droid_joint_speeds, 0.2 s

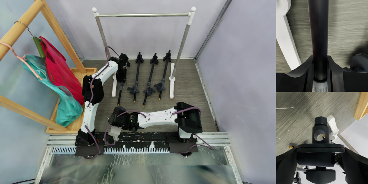R joints 82 100 66 -21 25 -81, 159 99 117, 48 46 -75, 25 75 62, 74. L joints -26 134 120 -63 -5 -19, 434 101 62, 24 -1 -97, -9 -100 -1, 20. Camera -111 -19 849, 49 0 -87, -3 -100 -1

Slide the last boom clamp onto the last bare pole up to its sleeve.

[-0.07, 0.11, 0.10, 0.03, -0.04, -0.07, 0.62, 0.00, 0.00, 0.00, 0.00, 0.00, 0.00, 1.00]
